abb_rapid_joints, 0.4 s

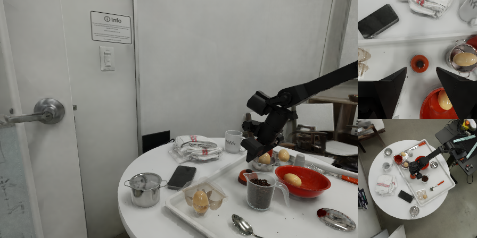R joints 2 135 104 -37 0 0, 537 16 108, 38 1 -93, 3 -100 0, 64. Camera 175 659 419, 75 -61 -25, -63 -78 2
MoveAbsJ [1.7,135.0,103.8,-36.6,0.0,-0.1], vmax, fine, tool0;
g_MoveTo 63.5;

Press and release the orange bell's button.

MoveAbsJ [1.7,134.9,104.2,-37.3,0.0,-0.1], vmax, fine, tool0;
g_MoveTo 59.8;
